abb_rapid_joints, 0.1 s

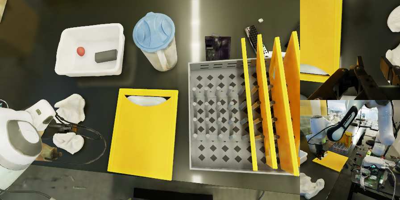R joints 9 22 22 -120 -20 140 43, 512 288 230, 7 -6 -100, -3 100 -6, 35. Camera 453 -195 906, 25 24 -94, 6 -97 -24
MoveAbsJ [9.1,21.5,21.9,-120.1,-20.4,140.1,43.1], vmax, fine, tool0;
g_MoveTo 35.0;

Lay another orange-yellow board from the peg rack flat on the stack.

MoveAbsJ [2.5,12.5,20.1,-128.9,-18.6,143.1,33.1], vmax, fine, tool0;
g_MoveTo 35.1;
